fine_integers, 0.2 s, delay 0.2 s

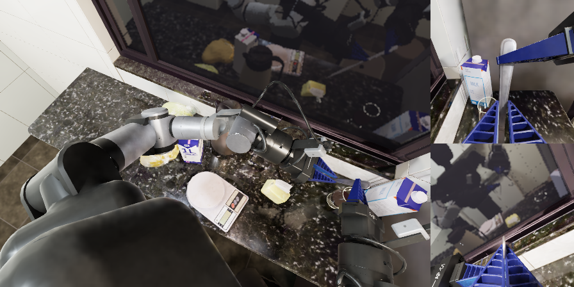R 517 -133 329, 84 53 -11, 38 -72 -58, 3. L 499 -93 287, 46 -87 -17, -89 -46 0, 13. Camera 156 -17 837, 24 33 -91, 81 -59 0
51731,-13257,32876,-19118,587,-14149,308,49868,-9276,28715,17122,-10380,14367,1335

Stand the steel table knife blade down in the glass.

51712,-13166,32902,-19107,571,-14149,0,49868,-9276,28714,17114,-10376,14357,4192
